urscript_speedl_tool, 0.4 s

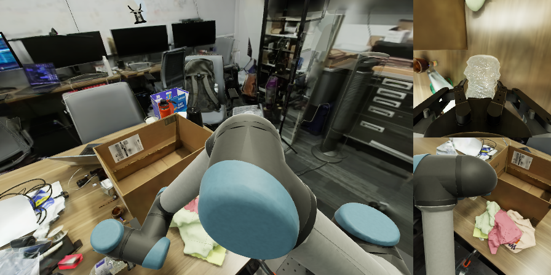R -331 733 295, -19 95 23, 61 30 -73, 57. Camera 765, -3 59 81, 100 5 0

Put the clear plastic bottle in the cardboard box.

speedl(in_tool([0.001, -0.008, -0.028, 0.00, 0.00, 0.00]), a=5)
rq_move(203)
